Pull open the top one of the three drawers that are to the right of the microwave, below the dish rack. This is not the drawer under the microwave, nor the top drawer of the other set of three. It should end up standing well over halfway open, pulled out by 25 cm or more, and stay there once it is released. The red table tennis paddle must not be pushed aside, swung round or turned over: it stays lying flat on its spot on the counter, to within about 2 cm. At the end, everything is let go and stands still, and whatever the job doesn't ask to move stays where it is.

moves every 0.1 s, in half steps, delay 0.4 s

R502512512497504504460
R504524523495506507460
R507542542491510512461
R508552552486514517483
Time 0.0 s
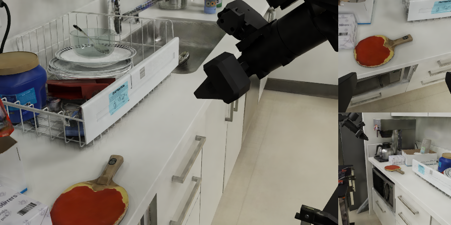C528 R520573402437564544557500582086

R512572571482520521505
R512584585479522525500
R513590591479522528500
R511588587479522528500
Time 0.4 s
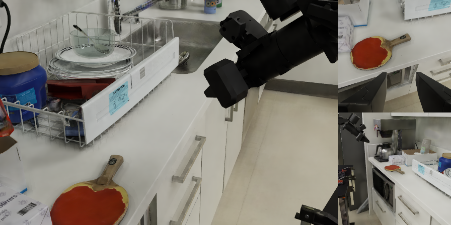C528 R522582411435562545564511576033

R511590587479524528500
R511590587479524528500
R511590587479524528500
R510590588478524526500
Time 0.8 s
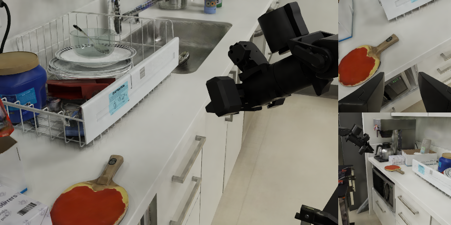C528 R524598427432557547570531564032

R510590588479526525500
R510590588481528524500
R507590587482528526500
R505590588480526527500
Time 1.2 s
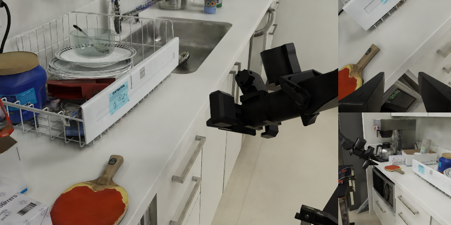C528 R527619447431551551572555542032

R505592588480526527500
R504592587480526527500
R502592586480524529500
R499592585480522529500
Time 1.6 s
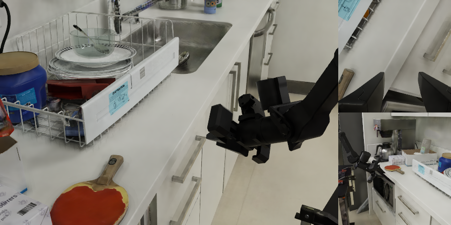C528 R528636462433548557568570522032

R498584574482520526500
R494576565483516523500
R491562550486512521500
R488554541489510517500
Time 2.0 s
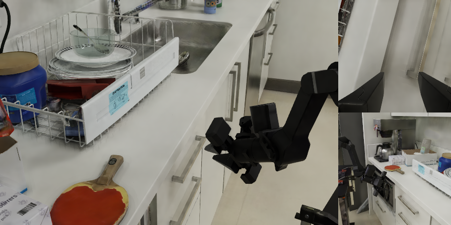C528 R528658480435543563554584497032

R488542527491506512500
R488528520494504510500
R494512510498502505500
R497502504
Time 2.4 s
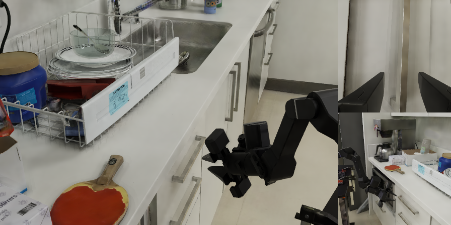C528 R527670489435541564543589486032

hold
hold
R491498509
R482498517
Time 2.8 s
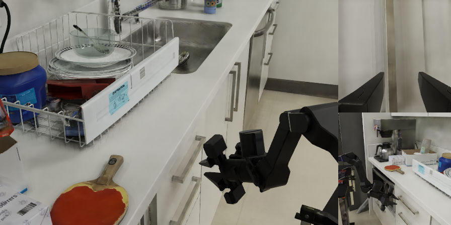C528 R526674491435540565539591482032

R472500524498498501500
R470504528
R470506528498498501500
R472508527
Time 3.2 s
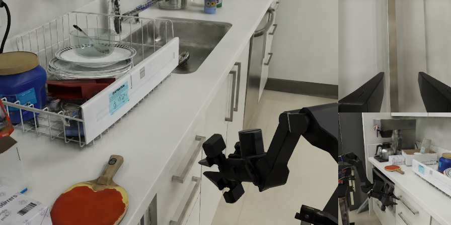C528 R523674493435540564539591483032

R475510521
R481508515501498502500
R490506510
R495502507
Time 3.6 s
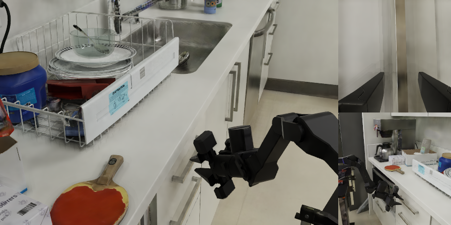C528 R518675498434540563539591483032

R497500504
hold
hold
hold
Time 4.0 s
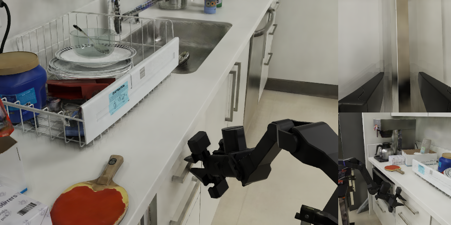C528 R515677500433540563538591484032

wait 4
R500500500500500500468
R499500498500500500468
R500500500500500500483
R501504497497500499489
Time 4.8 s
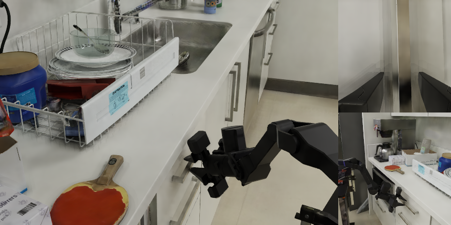C528 R515677500433540563538591483032

R500502500500500500489
R502504499500500500489
R508502498499500498490
R513502495496500497490
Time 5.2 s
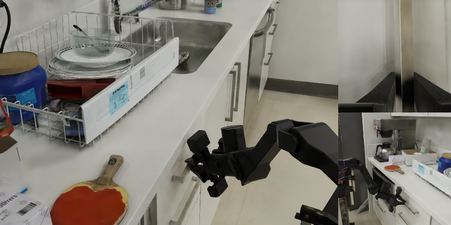C528 R515676500433539563538591484012

R526504490494502494490
R534504488493502492490
R546504484492504490490
R551504481490504490490
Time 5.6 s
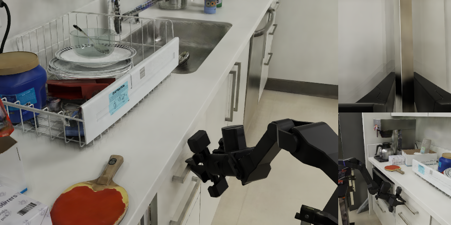C528 R517676500434541563539590482012

R564506476489506488490
R571506475489506488490
R575506475489506488490
R572504474487506489490
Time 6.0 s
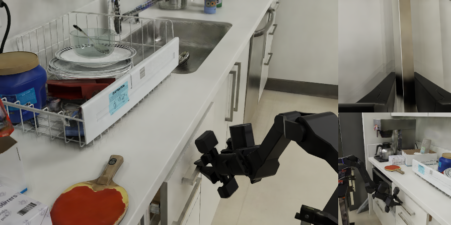C528 R524676497437547562544587478012

R572502474488506491490
R575502475490508490490
R572502474491508491490
R574502473491508491490
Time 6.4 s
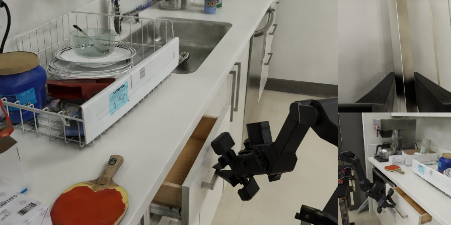C528 R538677492444557561550581470013

R573502476491508491490
R573500476492508493490
R573502476492508493490
R575502475492510493490
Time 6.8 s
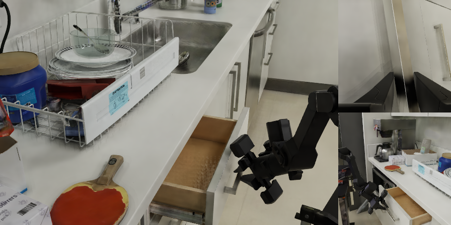C528 R555677487452565559555575462015

R568500479493508495490
R562500480495508496490
R550498484496508497490
R542500486497506499490
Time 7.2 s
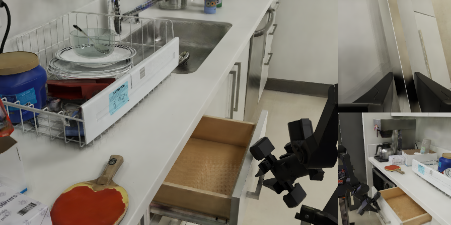C528 R568677482458570558557570456016

R531500490497504499490
R526500493497504499490
R514498497
R506498499
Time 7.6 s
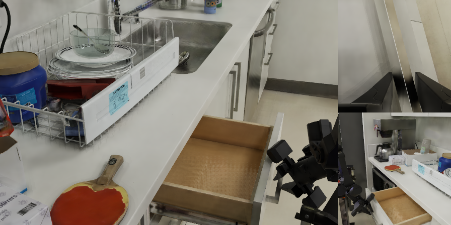C528 R577677479461572557557568453016

R504498500
R504498500
R504498500
R504498500
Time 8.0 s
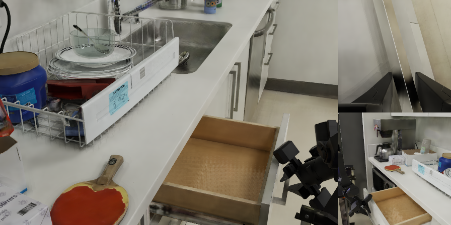C528 R579677478462573557557567452016

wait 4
R500500500500500500517
R498500501498500501517
R498500501499500503515
hold
hold
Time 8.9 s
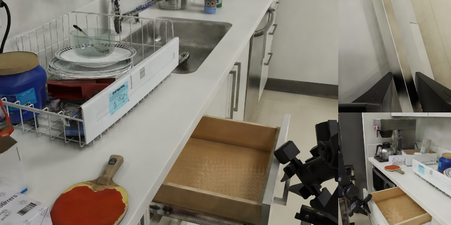C528 R580678478462573557556567452017

hold
hold
hold
R507490492499500498500
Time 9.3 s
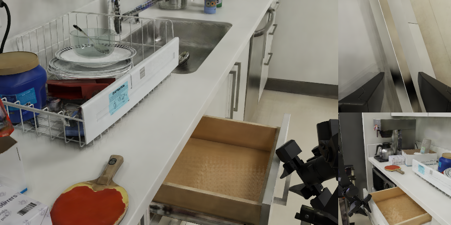C528 R580677478462573557554567450032

R516478484
R525458487501502497500
R532440496501504497500
R527432512
R524432523501502497500
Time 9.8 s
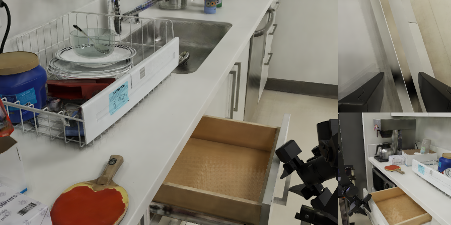C528 R581675476463573557555567450032

R514446526
R510462522
R506482511
R502494504
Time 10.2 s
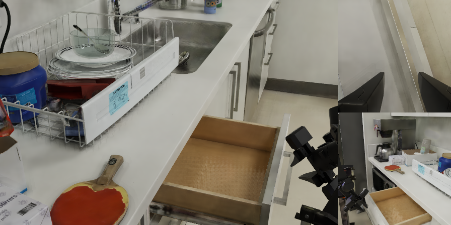C528 R587663478465574558555566449032

hold
hold
hold
hold
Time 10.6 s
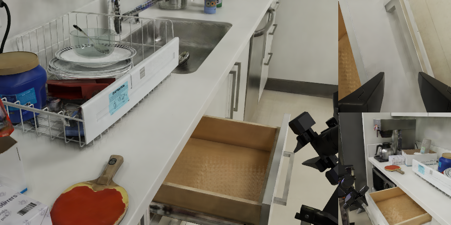C528 R588658481465574558555566449032

hold
hold
hold
hold
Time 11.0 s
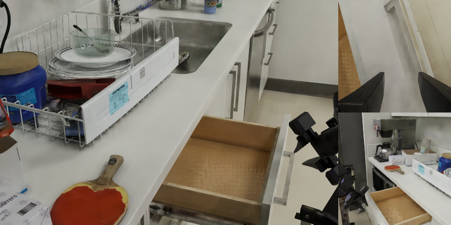C528 R588658481465574558555566449032

hold
hold
hold
hold
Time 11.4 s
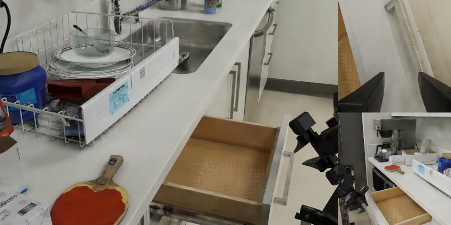C528 R588658481465574558555566449032

hold
hold
hold
hold
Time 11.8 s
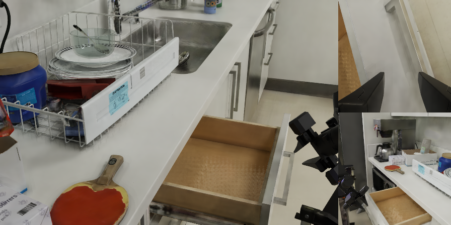C528 R588658481465574558555566449032

done
